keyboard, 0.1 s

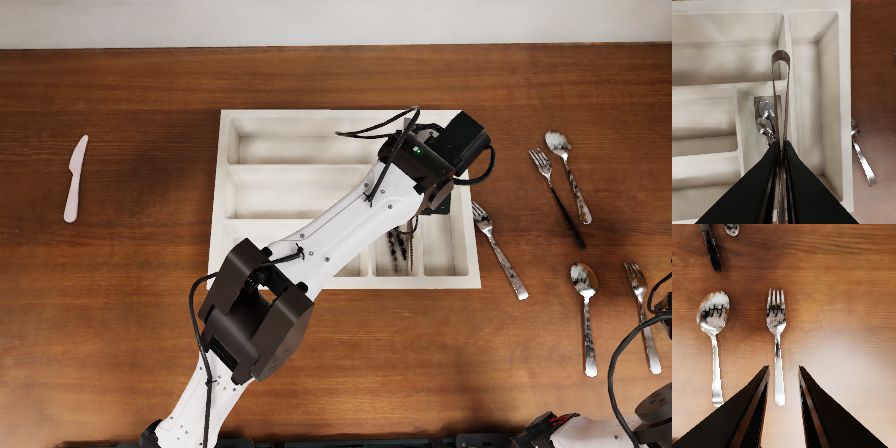R 521 821 184, -1 95 31, 100 0 2, 31. L 124 781 361, 5 93 36, 100 -3 -6, 9. Camera 886, 1 93 37, 100 -1 0

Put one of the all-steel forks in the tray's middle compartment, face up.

L> d13 w8 i1 l1 x9
